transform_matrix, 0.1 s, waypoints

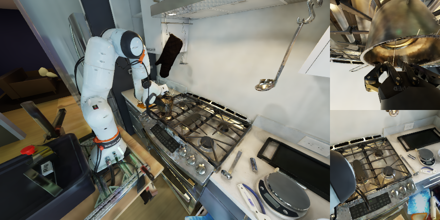R 597 81 133, 72 10 -69, -14 99 0, 34. Camera -59 -538 639, 57 58 -58, 69 -72 -3
matrix: -0.679 -0.140 0.720 0.597 -0.096 0.990 0.102 0.081 -0.727 0.000 -0.686 0.133; gripper: 0.034

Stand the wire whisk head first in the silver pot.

matrix: -0.691 -0.138 0.709 0.562 -0.097 0.990 0.098 0.073 -0.716 -0.001 -0.698 0.179
